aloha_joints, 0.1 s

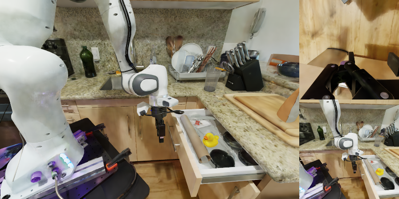R joints 26 27 -38 -149 6 165 23, 367 -167 -93, -16 -24 -96, 61 74 -28, 59. Camera 26 -439 346, 62 63 -46, 71 -70 0
[0.455, 0.476, -0.659, -2.609, 0.097, 2.878, 0.406, 0.67]

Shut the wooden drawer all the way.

[0.377, 0.547, -0.619, -2.505, 0.114, 2.891, 0.389, 0.68]
